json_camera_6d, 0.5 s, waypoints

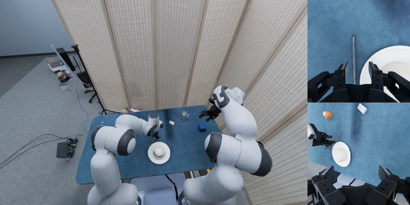R 397 133 984, -53 64 55, 84 30 45, 85. L 7 332 1171, 2 71 70, 78 43 -46, 40. Camera 1136, -3 -71 -71
{"right": {"position": [0.397, 0.133, 0.984], "rotation": [-0.122, -0.703, 0.700, 0.839, 0.305, 0.451], "gripper": 0.085}, "left": {"position": [0.007, 0.332, 1.171], "rotation": [0.622, -0.562, 0.545, 0.782, 0.425, -0.455], "gripper": 0.040}}

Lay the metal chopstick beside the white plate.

{"right": {"position": [0.397, 0.133, 0.984], "rotation": [-0.122, -0.703, 0.700, 0.839, 0.305, 0.451], "gripper": 0.085}, "left": {"position": [0.004, 0.333, 1.189], "rotation": [0.624, -0.560, 0.545, 0.781, 0.427, -0.455], "gripper": 0.040}}
